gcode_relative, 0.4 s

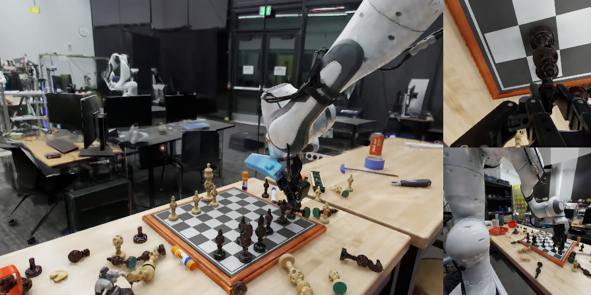R 458 -193 68, -10 -25 -96, 96 -27 -3, 21. Camera 58 465 412, 72 -65 -24, -67 -74 3

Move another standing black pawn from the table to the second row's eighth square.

G91 G1 X0.2 Y-0.6 Z2.3 A0.2 B0.0 C-0.5 S34.6
